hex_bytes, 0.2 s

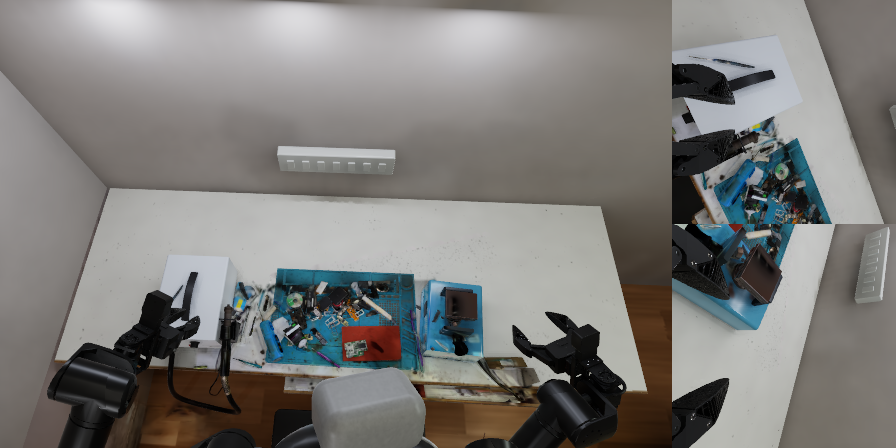R 493 1140 293, -26 57 78, 94 -3 34, 92. L -377 1091 286, 20 80 57, 90 8 -43, 30. Camera 1353, -1 90 45, 100 1 0

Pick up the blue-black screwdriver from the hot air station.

8008008008008008000007E17458677DA81F7C9AE6
